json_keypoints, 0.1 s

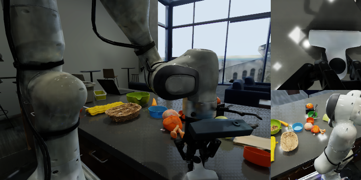R 275 -303 17, 1 0 -100, -72 70 -1, 32. Camera -131 -426 335, 73 65 -19, 66 -75 -3
{"arm": {"points": [273.9, -303.0, 136.6, 293.3, -321.5, 16.8, 256.2, -285.4, 16.5]}}

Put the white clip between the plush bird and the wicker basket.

{"arm": {"points": [273.9, -301.4, 155.6, 282.1, -309.0, 35.7, 267.3, -294.6, 35.5]}}
